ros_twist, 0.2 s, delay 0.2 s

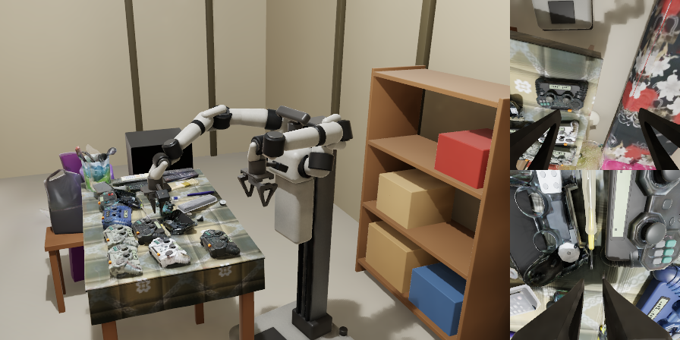R 575 -133 60, 0 0 -100, 99 -11 0, 21. L 390 271 211, 0 0 -100, -1 100 0, 89. Base. Camera 1159 1436 816, -51 -79 -34, -84 55 0

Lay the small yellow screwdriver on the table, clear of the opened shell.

right_twist: {linear: {x: 0.002, y: 0.029, z: -0.002}, angular: {x: 0.36, y: 0.04, z: 0.07}}
right_gripper: {position: 0.015}
left_twist: {linear: {x: 0.000, y: 0.000, z: 0.000}, angular: {x: 0.00, y: 0.00, z: 0.00}}
left_gripper: {position: 0.089}
cmd_vel: {linear: {x: 0.000, y: 0.001}, angular: {z: 0.01}}
